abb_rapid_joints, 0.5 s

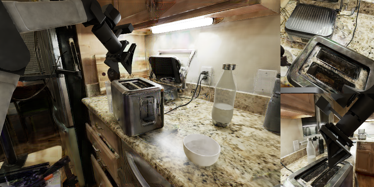R joints 18 116 130 -60 3 2, 473 149 255, 67 17 -72, 26 -97 1, 71. Camera 171 -364 341, 58 76 -30, 79 -61 -3
MoveAbsJ [18.2,116.1,130.2,-60.2,2.6,2.2], vmax, fine, tool0;
g_MoveTo 70.8;

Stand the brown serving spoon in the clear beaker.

MoveAbsJ [18.3,115.9,129.5,-60.0,2.6,2.2], vmax, fine, tool0;
g_MoveTo 71.4;
